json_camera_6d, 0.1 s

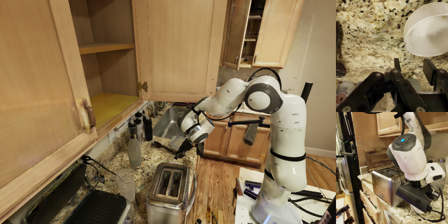R 59 296 1087, -55 69 47, -24 41 -88, 40. Camera 848, 0 -90 -43
{"arm": {"position": [0.059, 0.296, 1.087], "rotation": [0.802, 0.595, 0.059, -0.241, 0.411, -0.879], "gripper": 0.040}}

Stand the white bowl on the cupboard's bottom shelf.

{"arm": {"position": [0.061, 0.297, 1.091], "rotation": [0.800, 0.597, 0.056, -0.242, 0.407, -0.881], "gripper": 0.040}}
